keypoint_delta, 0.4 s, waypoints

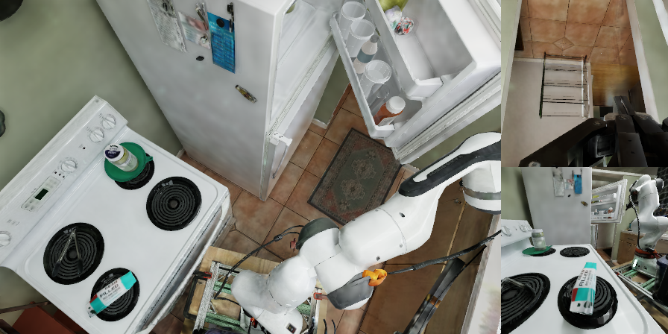R 695 738 355, 24 70 67, -93 -3 37, 0. Camera 1159, 0 94 35, 100 0 0

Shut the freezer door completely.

R495516529498475526496476523
